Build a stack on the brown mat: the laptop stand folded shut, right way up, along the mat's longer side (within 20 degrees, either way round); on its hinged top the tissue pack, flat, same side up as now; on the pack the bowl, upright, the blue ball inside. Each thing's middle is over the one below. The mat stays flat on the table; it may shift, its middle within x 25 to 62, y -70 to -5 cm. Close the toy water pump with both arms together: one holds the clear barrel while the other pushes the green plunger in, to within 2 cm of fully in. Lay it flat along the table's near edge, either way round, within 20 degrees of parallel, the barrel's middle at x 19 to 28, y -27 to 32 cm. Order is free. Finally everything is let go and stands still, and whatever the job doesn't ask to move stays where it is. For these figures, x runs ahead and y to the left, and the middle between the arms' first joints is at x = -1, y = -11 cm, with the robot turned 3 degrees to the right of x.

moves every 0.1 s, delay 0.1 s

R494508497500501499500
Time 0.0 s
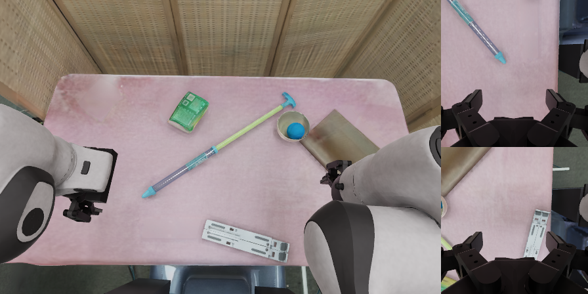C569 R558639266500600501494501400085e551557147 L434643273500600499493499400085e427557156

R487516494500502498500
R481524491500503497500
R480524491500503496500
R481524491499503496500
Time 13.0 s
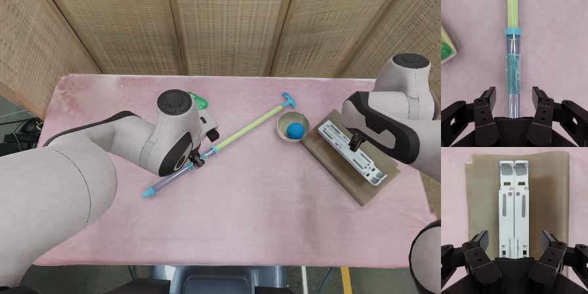C569 R617692323515597481422500438070e579572234 L478695310499600499557499418050e439559229

L500529502
L500528502
L501522502
L501517502
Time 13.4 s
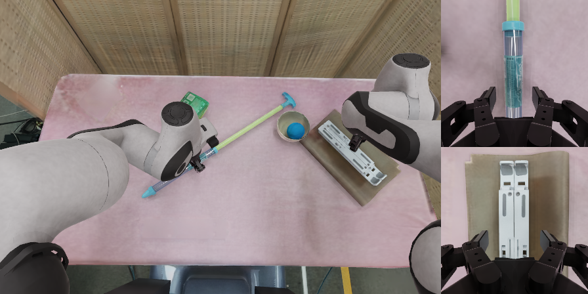C569 R616692323515597481422500438070e579572234 L477707310499600499557499418050e440563236

L501511502501500499486
L501510501501500499486
L501507501501500500460
L500502501500500500462
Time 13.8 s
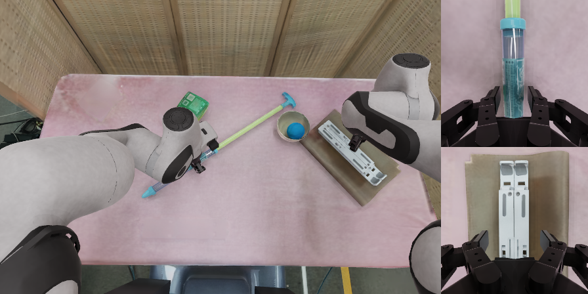C569 R616692323515597481422500438070e579572234 L477711310500600500557500418036e440565238

L501499501500499500464
L501500500500499500472
L501500500500500500474
L500500500500500500474
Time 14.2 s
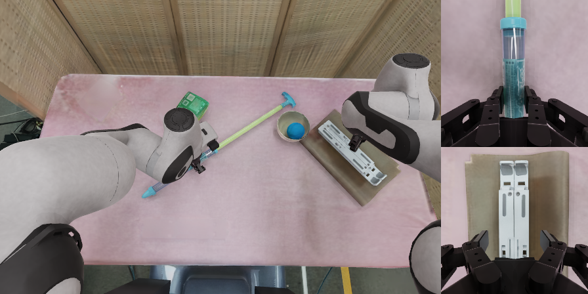C569 R616692323515597481422500438070e579571234 L478710310500600500557500418026e441565238

R495494492500495501500 L500491501500500500474
R491488483501489503500 L500481501
R488483477502487504500 L500468500
R490484476503486504500 L500463498
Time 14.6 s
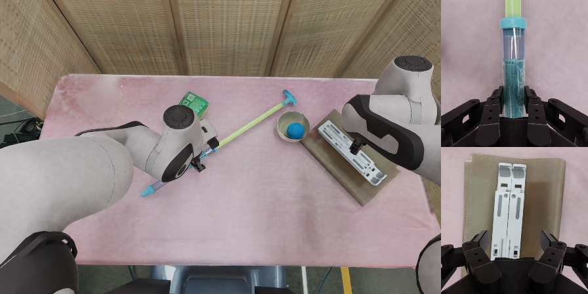C569 R614689319515597482429498430070e578568230 L478705311499600500557500418026e440563236

R492491484502490503500 L500472497
R491490483502489503500 L500475492
R489487480502486503500 L501474486500501499476
R492488483502491502500 L500477488500502499476
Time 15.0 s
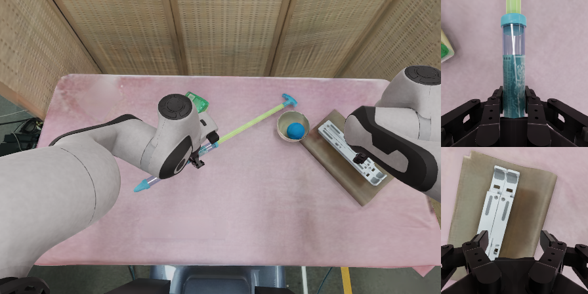C569 R610683310512599488446497416070e573560220 L478692309500600500557500418024e439557226

R491488481502490503495 L499482482500509500476
R489488481502485504495 L499490477499515500490
R487482473503483505495 L500491468499516499490
R486479472502484504500 L501491465500517499490
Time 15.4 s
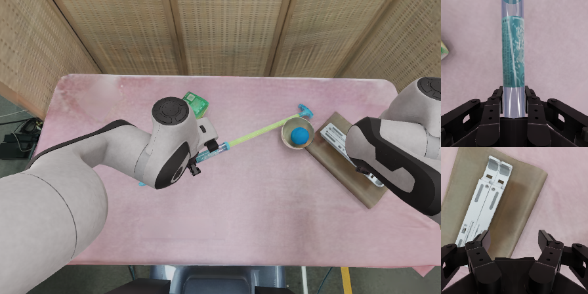C569 R606677301510599493463497407064e567554209 L477686300500600500542500409024e438553215

R485482475502484505500 L500495465500516500490
R487485476502484504500 L500497468500514500490
R492490484502491503500 L500497481500508499490
R494491487502493502500 L500498483500508499490
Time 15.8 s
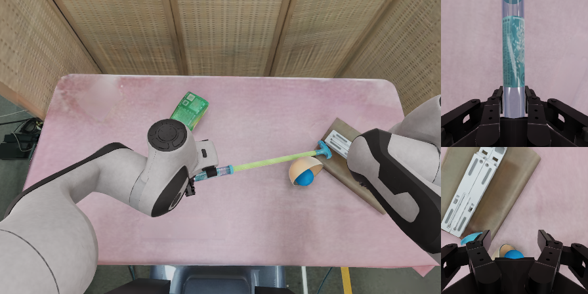C569 R600670291505600497483498402063e557550198 L477684288500600500524500403024e438550204

R494492489501491503500 L500499483500509500490
R493490486501491502500 L500498480500508500490
R493491489501493502500 L500498483500506500490
R495495492501495502500 L499499489500505500490
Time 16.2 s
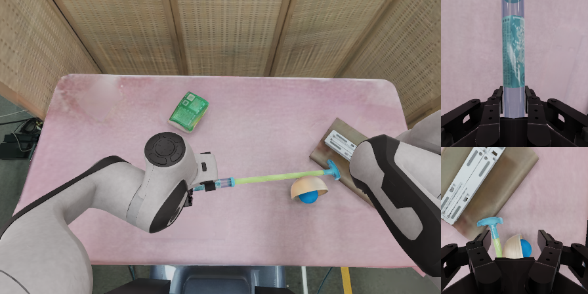C569 R598666287503600498495498400063e553549192 L477683281499600500513500401024e437549198

R497496493501496502500 L500499492500504499490
R498495494501496501500 L501498493500503499490
R496495495501496501500 L501499493500503499490
R497496495501496501500 L500498494500503500490
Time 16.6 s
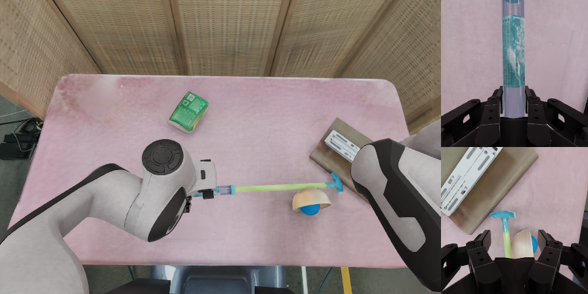C569 R596665284501600499501499400063e550549188 L477683279500600500508500400024e437549194

R497496495501497501500 L500499493500503500490
R497496496500498501500 L500499494
R498498498 L501499497
hold
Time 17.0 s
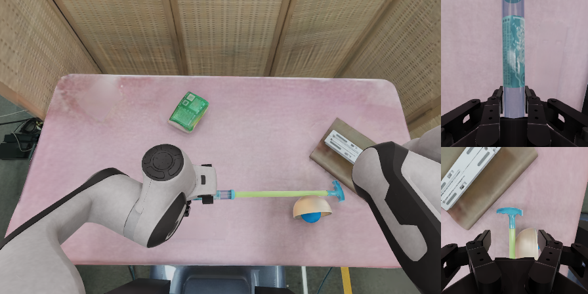C569 R596664282500600499505499400063e549549186 L477683277500600500505500400024e436549193

hold
hold
hold
R506497508 L500499504
R512494514 L500498508500501499490
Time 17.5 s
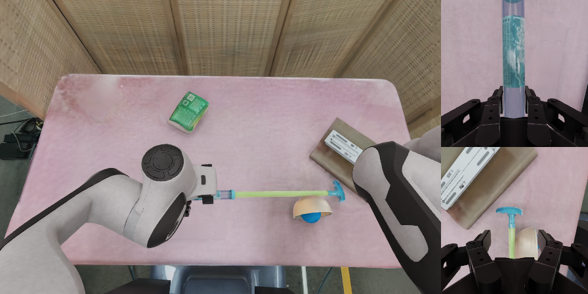C569 R596663283500600500504500400063e550549187 L477683277500600500505500400024e436549193

R519492519500499500500 L499498510500501497490
R519492517 L499499508500500497490
R514493514 L500499505500500497490
R510495511 L501499504500500497490
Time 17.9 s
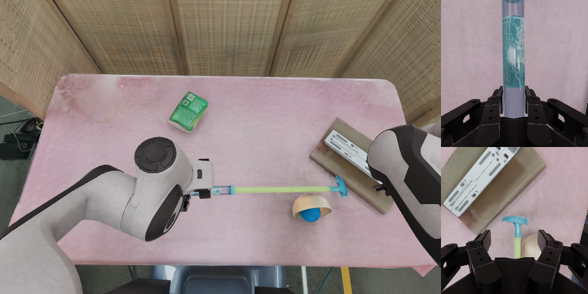C569 R603660290499600500505500400063e554549192 L477682280503600500505500400024e436549194

R509496509 L501499505500500496490
R509496508499499499500 L500499505500500496490
R506498505 L501500502
R502499501 L502499503500500497490
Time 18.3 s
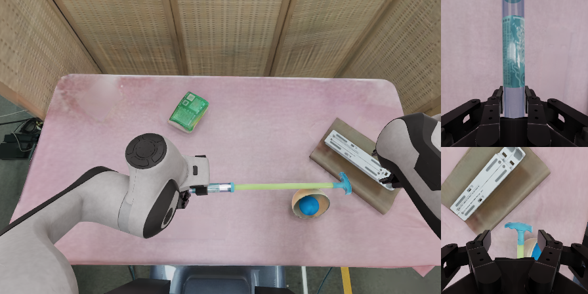C569 R606659293500600500507500400063e556549194 L477681281508600500505500400024e435549194

L501498505501500496490
L500497507501500494490
L500498506500500495490
L501498505500500495490
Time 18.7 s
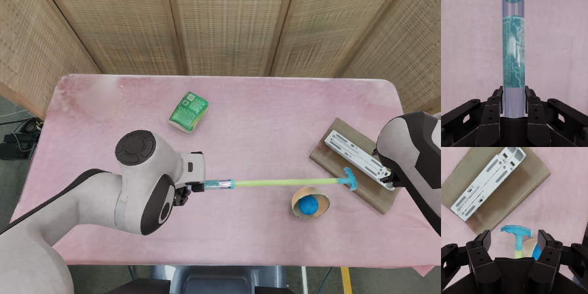C569 R606659293500600500507500400063e557550195 L477680283514599501505500400024e435549194

L502497506500500495490
L501499503500500496490
hold
hold
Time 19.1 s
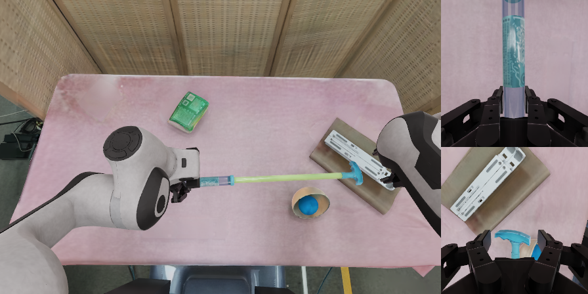C569 R606659293500600499506499400063e557550195 L477679285519598501505500400024e434549195

hold
hold
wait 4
R504509500501500500478
R508518500501501500478
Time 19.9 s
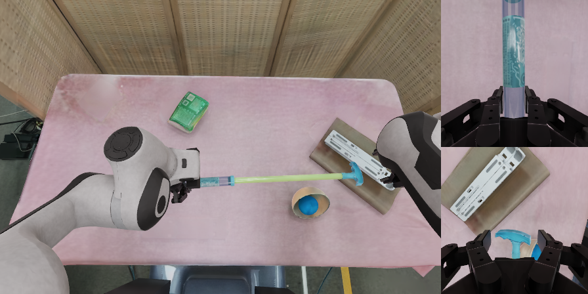C569 R606659293500600500506500400060e558550196 L477679285519598501505500400024e434549195

R512529500500501500465
R513532501500500500474
R508529502500500500484
R504527501500500500494
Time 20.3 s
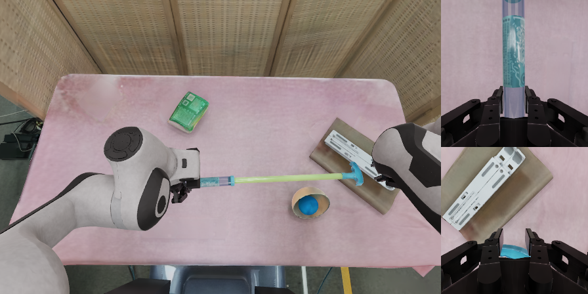C569 R610670293500600500505500400027e561551200 L477679285519598501505500400024e434549195

R496520501
R492515501
R486507500
R484502500
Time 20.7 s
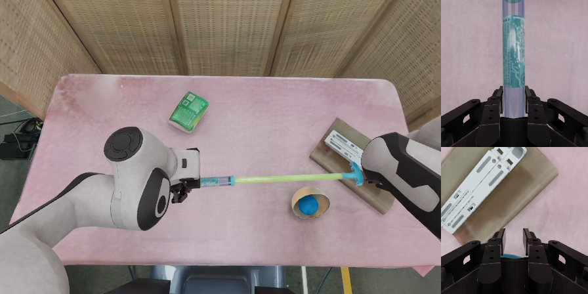C569 R608678293500600499505499400025e564552203 L477679285519598501505500400024e434549195

R481499498 L500500499
R479499497 L501500498
R473500495 L502500496
R468500493 L503499494
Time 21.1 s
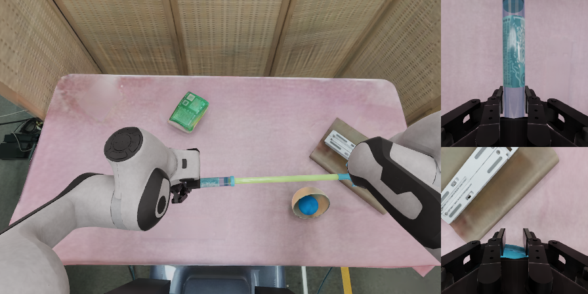C569 R599678291501600499505499400025e560551200 L477679284519598501505500400024e434549194

R465499492 L504499492
R466499491 L504499492
R467500491 L504500491
R467500490 L504500491
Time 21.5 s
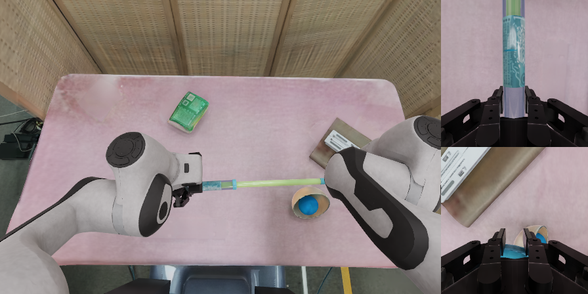C569 R585678288501600499505499400025e554550194 L479679282520598501505500400024e434549192

R466499490 L505499490
R466499490 L505499490
R466499490 L504499490
R467500490 L504500490
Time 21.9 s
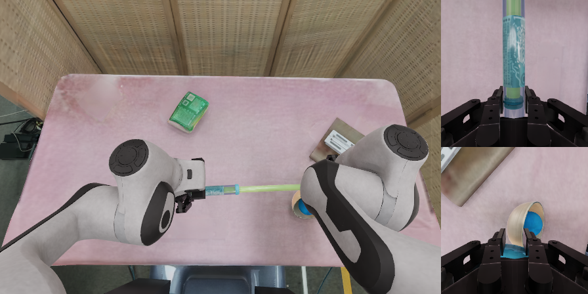C569 R572678283501600499505499400025e548549188 L480679278520598501505500400024e434549190

R467499490 L504500491
R466500490 L504500491
R466501491 L504502492
R466503492 L504503493
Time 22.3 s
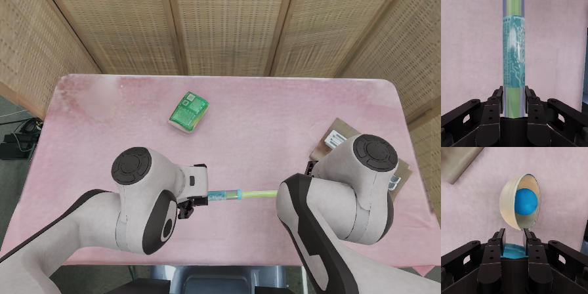C569 R559678279501600500505499400025e544549183 L482680274520598501505500400024e433549188

R470504494 L503504495
R473504496 L502505496
R480503498 L501504498
R485502499 L501504499
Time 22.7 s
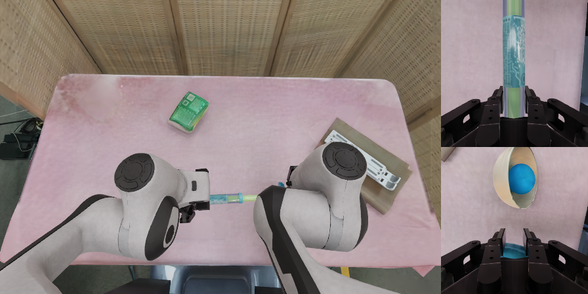C569 R548679277501600499505499400025e543550180 L483681273519598501505500400024e434549188

R488502500 L501503500
R487503500 L501503500
R490502501
R495501501
